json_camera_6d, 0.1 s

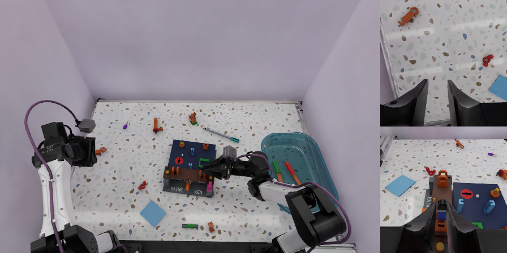R 58 158 886, -99 -10 7, 12 -85 52, 14. L -368 119 863, 9 0 100, 99 11 -9, 29. Camera 996, -1 -56 -83
{"right": {"position": [0.058, 0.158, 0.886], "rotation": [-0.008, -0.522, -0.853, 0.123, -0.847, 0.517], "gripper": 0.014}, "left": {"position": [-0.368, 0.119, 0.863], "rotation": [0.108, -0.994, -0.013, 0.990, 0.109, -0.088], "gripper": 0.029}}

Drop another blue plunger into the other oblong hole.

{"right": {"position": [0.057, 0.163, 0.896], "rotation": [-0.010, -0.523, -0.852, 0.129, -0.846, 0.518], "gripper": 0.000}, "left": {"position": [-0.368, 0.119, 0.863], "rotation": [0.108, -0.994, -0.014, 0.990, 0.109, -0.087], "gripper": 0.029}}
